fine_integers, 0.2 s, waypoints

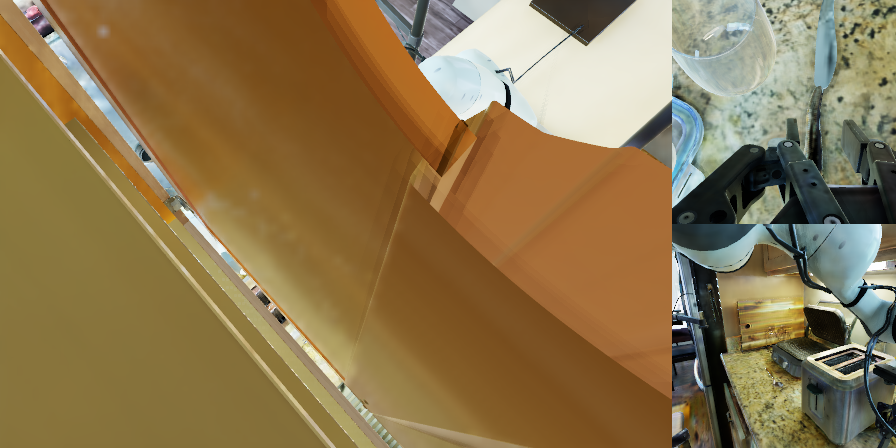R 550 -210 313, -50 4 -86, 17 98 -6, 37. Camera 705 218 1484, -25 -25 -93, -72 70 0
55043,-20982,31283,-2473,-26009,128,3749

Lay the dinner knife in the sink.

55506,-20991,31141,-2051,-25675,-65,3675
